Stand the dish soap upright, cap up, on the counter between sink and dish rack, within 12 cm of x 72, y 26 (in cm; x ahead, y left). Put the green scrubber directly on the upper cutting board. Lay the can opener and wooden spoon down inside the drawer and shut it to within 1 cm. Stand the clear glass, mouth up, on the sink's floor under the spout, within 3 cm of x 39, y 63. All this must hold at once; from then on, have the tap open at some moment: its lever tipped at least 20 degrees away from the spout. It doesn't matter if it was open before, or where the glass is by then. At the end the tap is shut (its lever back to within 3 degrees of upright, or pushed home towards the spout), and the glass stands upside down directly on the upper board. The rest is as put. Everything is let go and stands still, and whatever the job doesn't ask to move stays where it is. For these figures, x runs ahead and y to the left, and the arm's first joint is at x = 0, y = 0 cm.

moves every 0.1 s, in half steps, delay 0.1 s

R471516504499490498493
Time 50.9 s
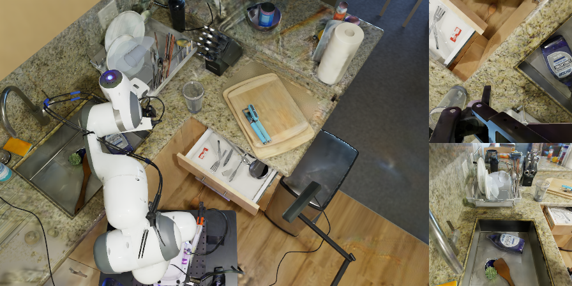C563 R425792423504599516401506490089e448724295

R443532507497480500493
R393558514496462498494
R357580521494450499500
R335594525492442499500
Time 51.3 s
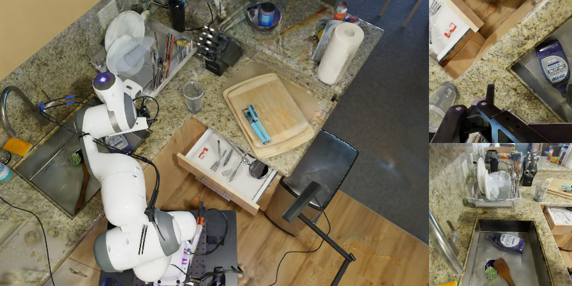C563 R415797423504599516403508476082e448723300

R324600527490440500500
R324598530488438501500
R323592533488438501500
R323588536488438501500
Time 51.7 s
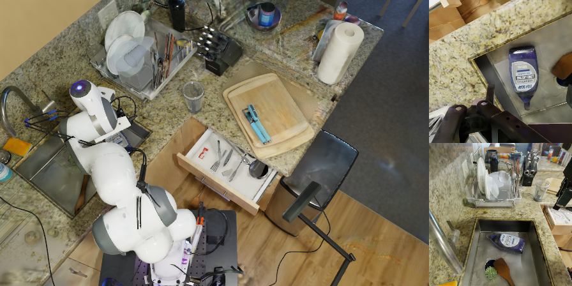C563 R393811425502599514414509450082e445721312

R324586537490438500500
R325590539492438499500
R329592541492438496500
R335602542492440496500
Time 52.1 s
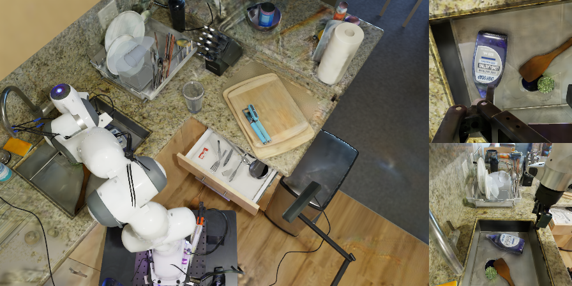C563 R368825427499600508434506425082e438722332

R338612542493442498500
R348626542493446498500
R355636539495450496500
R368648537496454498500
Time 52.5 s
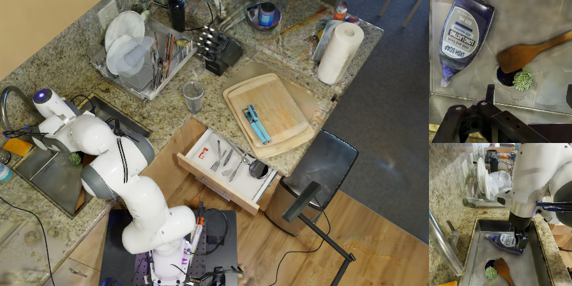C563 R346842430499600504458503409082e428729353

R377656535496458498500
R393666534497464500500
R408672533499468498500
R425666533500474500500
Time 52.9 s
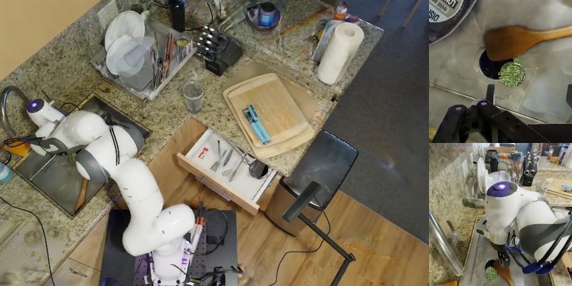C563 R330866432500600500477500403082e416745370

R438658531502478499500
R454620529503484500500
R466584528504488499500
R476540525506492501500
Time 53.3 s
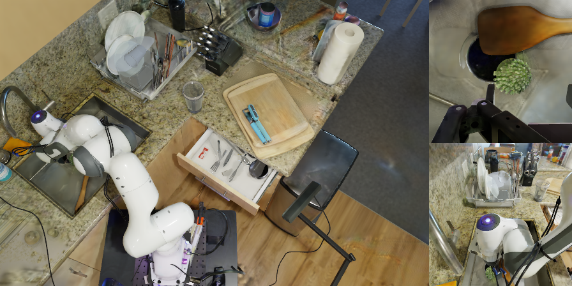C563 R322890433500600498487498401082e407761379

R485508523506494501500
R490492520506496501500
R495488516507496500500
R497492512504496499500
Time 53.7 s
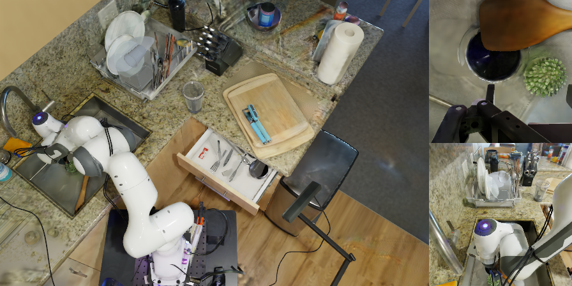C563 R320894434500600498488498401082e405765381

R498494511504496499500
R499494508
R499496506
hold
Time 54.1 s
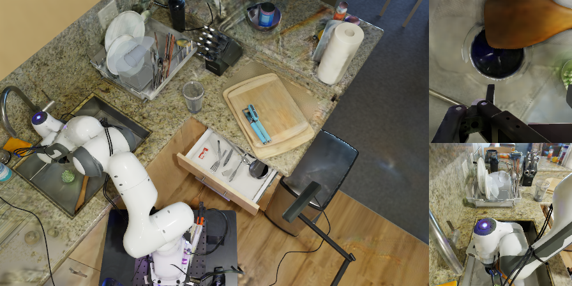C563 R320893435499600500489499401082e405765381

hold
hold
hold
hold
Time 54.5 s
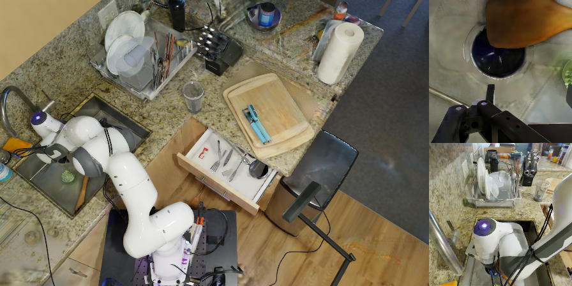C563 R320893436500600500490500401082e404765380

R496496471
R488494439
R483498403
R481498375
R487510373
R492518382
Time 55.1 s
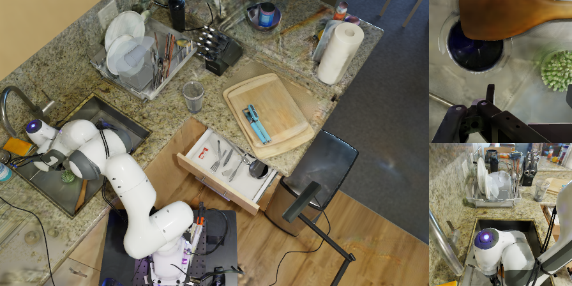C563 R315895422499600500492500400082e402764377

R504542420502506499500
R512566456502506499500
R515574484502506499500
R512580496500506500500
